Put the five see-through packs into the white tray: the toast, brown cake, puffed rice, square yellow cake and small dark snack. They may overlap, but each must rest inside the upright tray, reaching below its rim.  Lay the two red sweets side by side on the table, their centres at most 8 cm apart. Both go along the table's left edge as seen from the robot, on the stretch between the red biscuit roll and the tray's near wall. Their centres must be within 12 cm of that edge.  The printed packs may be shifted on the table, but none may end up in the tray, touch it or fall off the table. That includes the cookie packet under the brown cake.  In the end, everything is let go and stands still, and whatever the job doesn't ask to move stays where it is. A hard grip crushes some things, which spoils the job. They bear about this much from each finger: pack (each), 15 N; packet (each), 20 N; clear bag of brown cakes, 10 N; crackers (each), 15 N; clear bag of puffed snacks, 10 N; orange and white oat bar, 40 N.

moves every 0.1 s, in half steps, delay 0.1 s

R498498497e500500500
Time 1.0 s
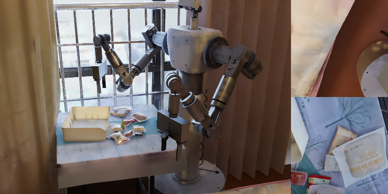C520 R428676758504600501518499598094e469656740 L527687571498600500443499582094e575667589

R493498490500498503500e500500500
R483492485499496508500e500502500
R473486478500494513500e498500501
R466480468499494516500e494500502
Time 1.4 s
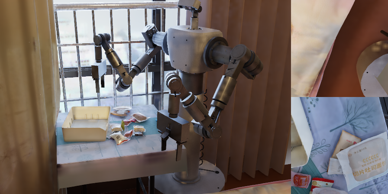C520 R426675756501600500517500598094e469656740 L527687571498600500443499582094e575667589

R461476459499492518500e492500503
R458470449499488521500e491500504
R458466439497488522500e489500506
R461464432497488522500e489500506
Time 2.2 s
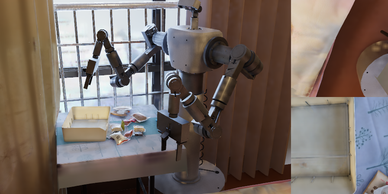C520 R409660729467594492500508600094e463656743 L527687571498600500443499582094e575667589

R506476402494480515500e480498510
R518484401494480512500e481498512
R530496407496480508500e481500512
R540508411497478502500e480500513
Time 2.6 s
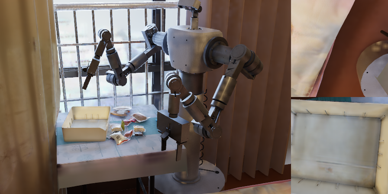C520 R410655711459590484487512598094e459655745 L527687571498600500443499582094e575667589

R549520420497480500500e479500516
R558530431499482496500e479500516
R562540443504484492500e479498516
R564548456504486489500e479496516
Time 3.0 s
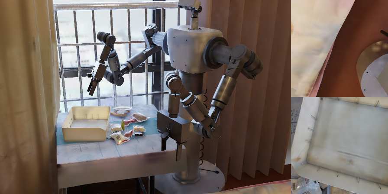C520 R422660692463590476472514595094e453655749 L527687571498600500443499582094e575667589

R567554469506488485500e479498516
R568558481509492483500e479496516
R564558491509496483500e481496515
R562558503511496482500e482498516
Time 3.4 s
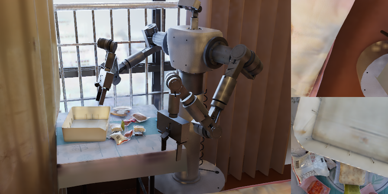C520 R434670686473594478468513594094e449654752 L527687571498600500443499582094e575667589

R558556511514498482500e483496513
R552550518514502482500e484496512
R547546522514502482500e485498514
R543540523513504485500e487498513
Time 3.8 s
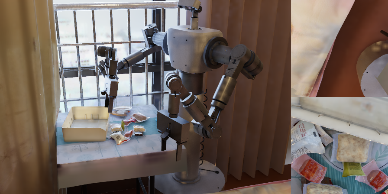C520 R447683690488599489470507595094e445653756 L527687571498600500443499582094e575667589

R537534522512504486500e490498510
R530528520509504488500e492498509
R523522517508504491500e493498508
R517514512508502494500e497498502
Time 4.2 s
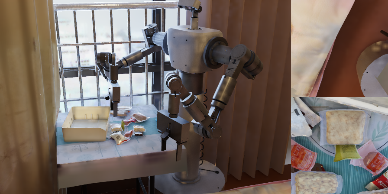C520 R454690695497600498474502597094e442653759 L527687571498600500443499582094e575667589

R511508504e500500500
R507504500e501502502
R506502498
R503500498
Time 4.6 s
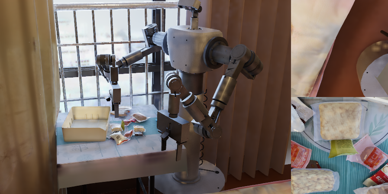C520 R455692696499600501475499597094e441653760 L527687571498600500443499582094e575667589

hold
R503502498
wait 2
R503524500499500498495
R507548502499500498495
R505556504500500500495
R501556502500500500495e534548512
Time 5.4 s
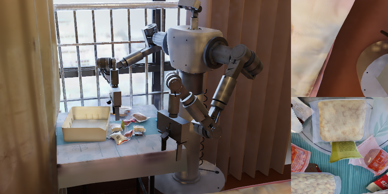C520 R456698696500600500476500597090e443656762 L527687571498600500443499582094e575667589

R501560502500500500495e540552512
R506562501
R503554500
R500546500
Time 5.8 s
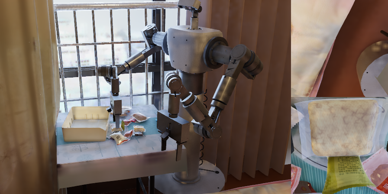C520 R456710696500600499475501597086e448664765 L527687571498600500443499582094e575667589

R500526500502502499495e521522504
R500508500502500499495e522516499
R500502500500500500495
R501502502500500500495
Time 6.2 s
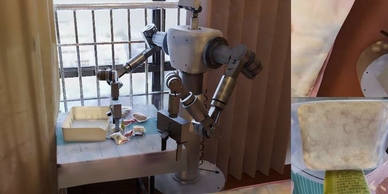C520 R456715696500600500476500597082e451668766 L527687571498600500443499582094e575667589

R501502502500500500495
R500500500500500500495
R500500500500500500495
R500500500500500500495
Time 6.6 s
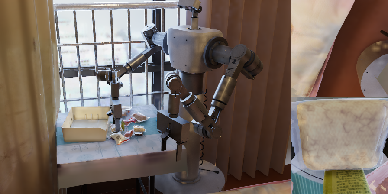C520 R456715696500600500476500597076e451668766 L527687571498600500443499582094e575667589

R500500500500500500495
R500500500500500500495
R500500500500500500495
hold
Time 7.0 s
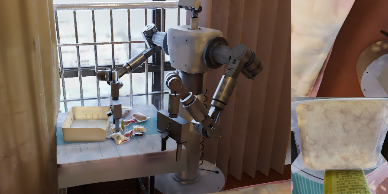C520 R456715696500600500476500597071e451668766 L527687571498600500443499582094e575667589

hold
hold
R500474500
R501448502
R502424499
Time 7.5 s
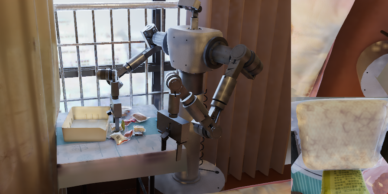C520 R456712697500600501476499597070e451667764 L527687571498600500443499582094e575667589

R503410498
R499406498498502501500e500466460
R493404500498504501500e500464460
R448442502500508500500
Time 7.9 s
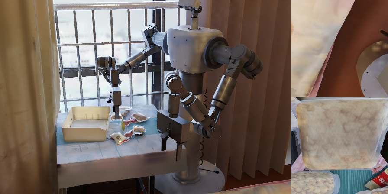C520 R456693697500600500477500597070e448660759 L527687571498600500443499582094e575667589

R404480506500510500500
R388494508500512500500
R383498509500512500500
R386500509500510500500
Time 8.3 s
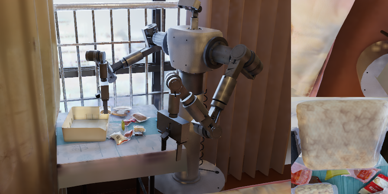C520 R438688698501600500484500599070e441652760 L527687571498600500443499582094e575667589

R388498508500510500500e477476510
R388498508500512500500e484474502
R389500507500512500500
R395514507500510500500
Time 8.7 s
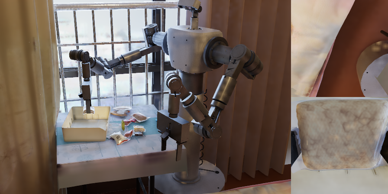C520 R417688699501600500490500600070e436647762 L527687571498600500443499582094e575667589

R402530507500510500500
R444566502500506500500
R486600501
R499592498
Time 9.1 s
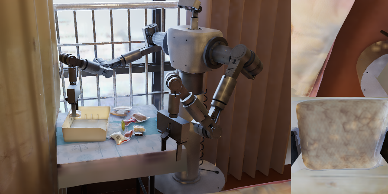C520 R396697700500600500497500600070e438645759 L527687571498600500443499582094e575667589

R500572500
R501556502
R501544502
R500522500e514512495
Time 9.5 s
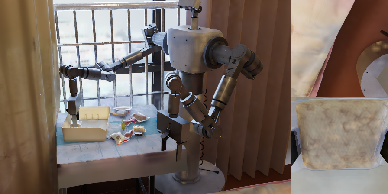C520 R396712701500600500497500600070e441652761 L527687571498600500443499582094e575667589

R500506500e512506493
hold
hold
hold
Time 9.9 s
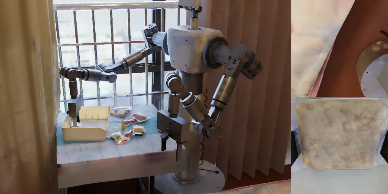C520 R396714701500600500497500600070e442653760 L527687571498600500443499582094e575667589

hold
R502500499500500500509
R500500500500500500509
hold
hold
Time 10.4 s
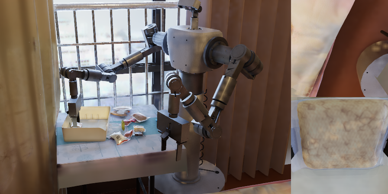C520 R396714701500600500497500600078e442653760 L527687571498600500443499582094e575667589

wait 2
R503470500
R506440501
R524420509500500500510
R544408514500500500510
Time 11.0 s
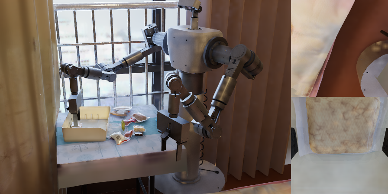C520 R398706701500600500496500600081e442651759 L527687571498600500443499582094e575667589

R541426511498500501509
R534446512500500500507
R515474506
R504494502e508504494
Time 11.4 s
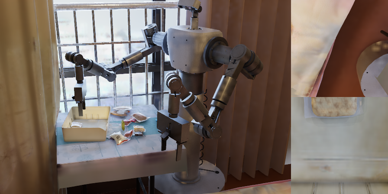C520 R406692704500600500496500600093e441651759 L527687571498600500443499582094e575667589

Re510504493
hold
hold
hold
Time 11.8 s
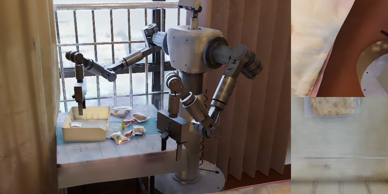C520 R406691704500600500497500600093e442651759 L527687571498600500443499582094e575667589

R504498495498500501500e500502500
R514488482495496504500e500502500
R529474465490490507500e502502499
R549464452487486510500e502502499
R574462446487480510500e500502497
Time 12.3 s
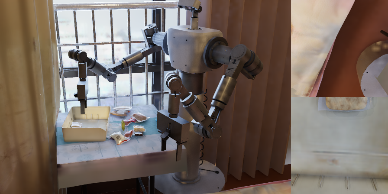C520 R410688699496600495492505600093e442652759 L527687571498600500443499582094e575667589

R598464448488472511500e500502497
R623470457488466511500e500502500
R646486477493462508500e498502501
R660500501499456508500e499500498
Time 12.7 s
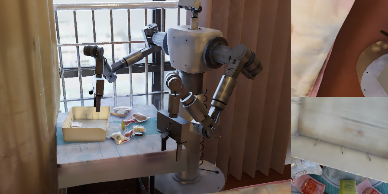C520 R430681689491599486474512596093e442652759 L527687571498600500443499582094e575667589

R664516531505454506500e499500498
R661532563512454506500e497500500
R646542590516454505500e497500500
R622548611521454504500e497500502
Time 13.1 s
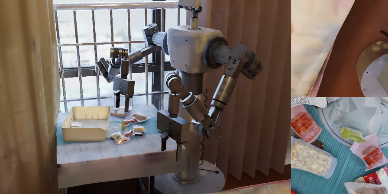C520 R469686698492599488440505580093e442652759 L527687571498600500443499582094e575667589

R596548623524458505500e497500502
R570538618524466505500e497498500
R544530604521472504500e497498500
R527522582516480505500e498498501
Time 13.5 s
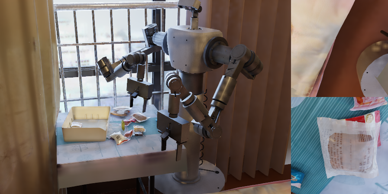C520 R487694720491600501422492562093e441652759 L527687571498600500443499582094e575667589

R512512546510490503500e500500500
R505504516e500500500
hold
hold
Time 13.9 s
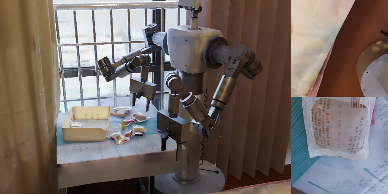C520 R491697732488599508416486553093e441652759 L527687571498600500443499582094e575667589

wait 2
R498522501498502501500
R498544501
R497550502500502500500e521556537
R495552504e528564544
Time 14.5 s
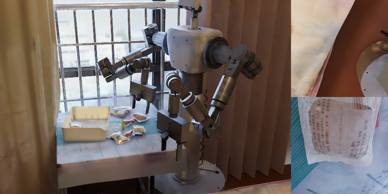C520 R490703732487599507416486553093e441655762 L527687571498600500443499582094e575667589

R498550507
R496544505
R497524502500502500495e522538526
R498508501500502500495e533542517
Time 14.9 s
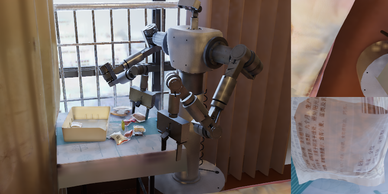C520 R490712732488599507417486554093e443663769 L527687571498600500443499582094e575667589

R503502500500500500495
hold
hold
hold
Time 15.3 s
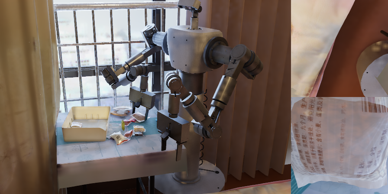C520 R489713733488599508417485554088e447668771 L527687571498600500443499582094e575667589

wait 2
R496472495496500495500
R492442489494498492500
R476422465493496490500e490476477
R462412446493496488500e484464472
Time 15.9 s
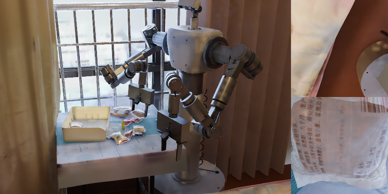C520 R488705730492600505416491553088e445665770 L527687571498600500443499582094e575667589

R450414435492496486500
R438422432492494489500
R424438430495518494500
R415454429498542497500e490468477
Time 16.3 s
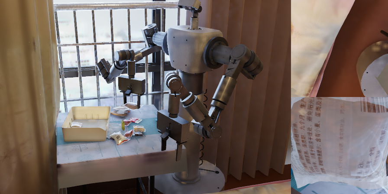C520 R476688717500600500415501553088e440655765 L527687571498600500443499582094e575667589

R411470430500548500500e499478476
R405480429502548499500
R401482430500548500500
R402482431501548502500
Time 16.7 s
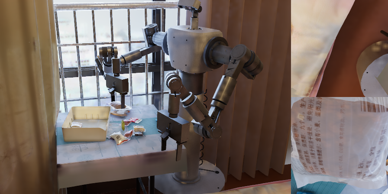C520 R456682702501600499439502579088e438648760 L527687571498600500443499582094e575667589

R404486430503548500500e544492436
R407490430502550499500
R420522438500548500500
R431556449503544500500
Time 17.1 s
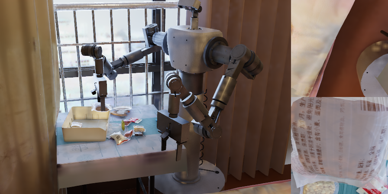C520 R435680686500600499472501596088e445645749 L527687571498600500443499582094e575667589

R461586469500532500500
R488612491501522502500
R499602498500514500500
R501586502500510500500
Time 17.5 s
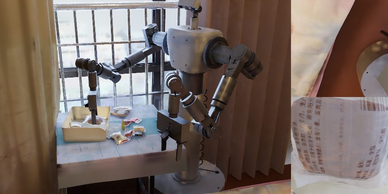C520 R428698681500600499494501600088e450650747 L527687571498600500443499582094e575667589

R501566502
R501548502e523524500
R501526502e518514497
R500506500
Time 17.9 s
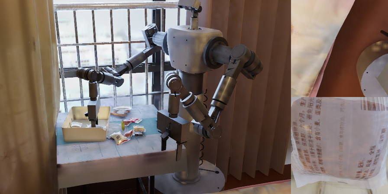C520 R427711681499600500498500600088e454656749 L527687571498600500443499582094e575667589

hold
hold
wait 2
R502500499500500500506
R500502500500500500506
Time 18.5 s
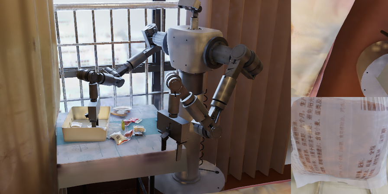C520 R427712681500600500498500600090e455657749 L527687571498600500443499582094e575667589

hold
hold
hold
hold
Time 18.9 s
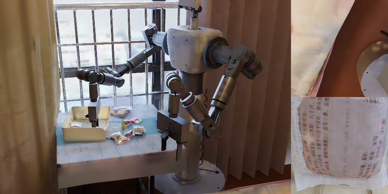C520 R427712681500600500498500600093e455657749 L527687571498600500443499582094e575667589

R503472500
R504446502
R524428505500500500491
R546420508500500500491
R545438506500500500491
